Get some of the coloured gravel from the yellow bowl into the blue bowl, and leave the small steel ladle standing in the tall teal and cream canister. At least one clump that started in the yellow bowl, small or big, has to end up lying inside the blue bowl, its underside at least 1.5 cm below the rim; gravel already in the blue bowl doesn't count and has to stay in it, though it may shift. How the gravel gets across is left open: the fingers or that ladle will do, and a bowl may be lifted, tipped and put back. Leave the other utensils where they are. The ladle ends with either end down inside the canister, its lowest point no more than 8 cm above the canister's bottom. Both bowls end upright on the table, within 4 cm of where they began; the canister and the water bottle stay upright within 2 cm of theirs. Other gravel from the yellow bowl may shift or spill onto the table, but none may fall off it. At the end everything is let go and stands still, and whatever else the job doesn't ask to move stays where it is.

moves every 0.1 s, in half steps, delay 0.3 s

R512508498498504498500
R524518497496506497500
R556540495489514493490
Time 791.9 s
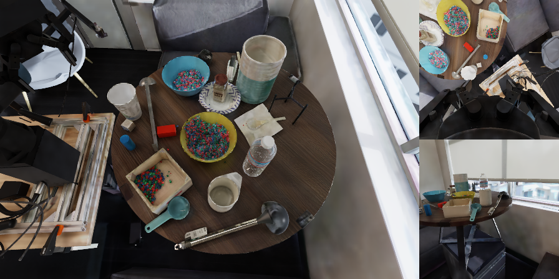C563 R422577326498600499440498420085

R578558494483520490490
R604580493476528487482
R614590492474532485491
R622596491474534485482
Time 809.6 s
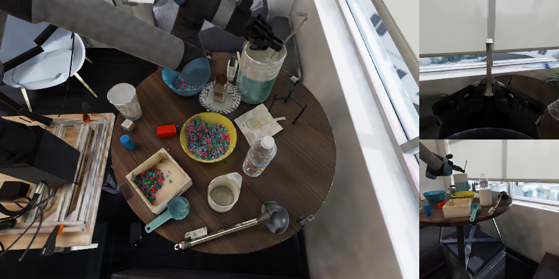C563 R552599379589541483481500402012

hold
R500500500500500500520
R500500500500500500520
R488496503500500500520
R478490505500500500510
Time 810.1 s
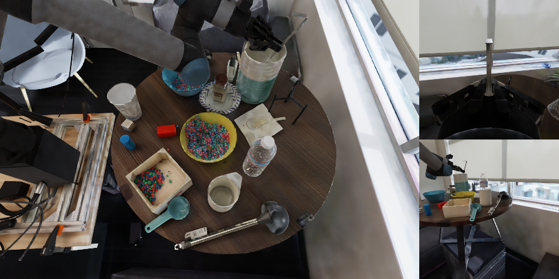C563 R551599379589541483481500402012

R447472511
R425456516
R410442520500500498511
R414436519500500498511
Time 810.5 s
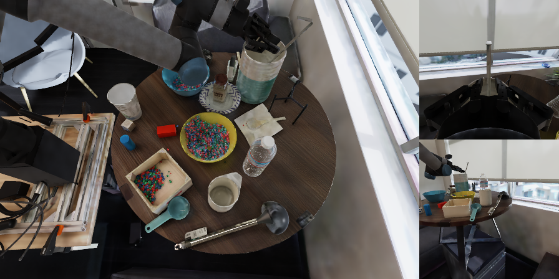C563 R549599379589542482481499402032

R435448514500500498512
R455462510
R480482504
R492488503
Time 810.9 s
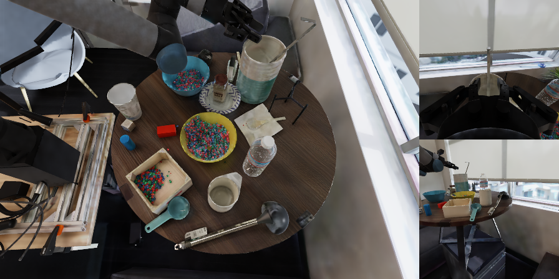C563 R534590382589541482481499402043

R500494502
R500494502
R498494500
R498494500
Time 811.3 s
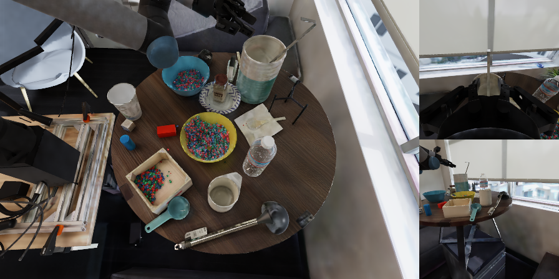C563 R530587383590541482481499402045

R500496500
hold
hold
hold
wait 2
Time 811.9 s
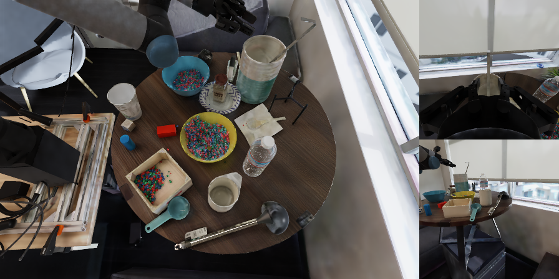C563 R530587383590541482481499402045

hold
hold
hold
hold
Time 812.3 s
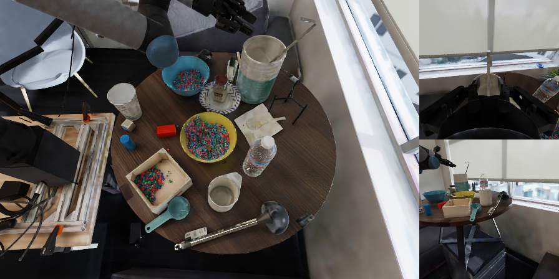C563 R530587383590541482481499402045

hold
hold
hold
hold
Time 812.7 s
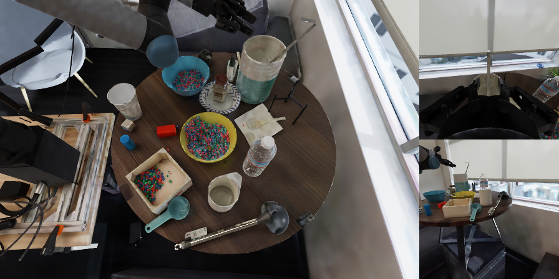C563 R530587383590541482481499402045

hold
hold
hold
hold
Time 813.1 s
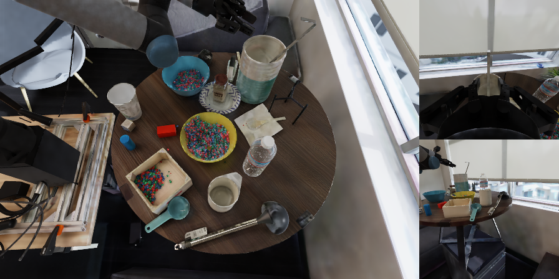C563 R530587383590541482481499402045

done
